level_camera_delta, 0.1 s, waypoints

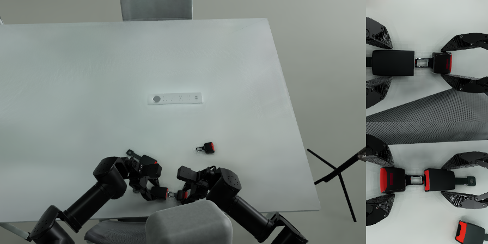R 3 1252 343, -48 88 -3, 15 11 98, 50. L -115 1255 360, 45 88 -17, -16 -11 -98, 49. Camera 1271, 0 87 50, 100 0 0

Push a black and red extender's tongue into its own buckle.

R481500503500500500459 L500500499500500500457
